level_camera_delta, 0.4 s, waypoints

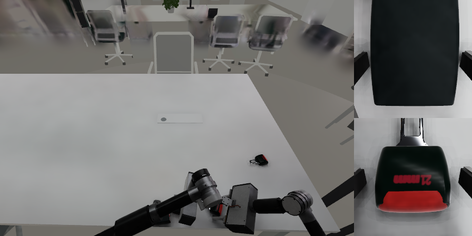R 159 737 252, -55 80 25, 40 -1 92, 71. L 23 742 253, -14 99 4, 19 -1 98, 71. Base. Camera 761, -1 68 73, 100 1 0

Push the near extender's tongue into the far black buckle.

R500500500500500500437 L500500500500500500436 B500500500
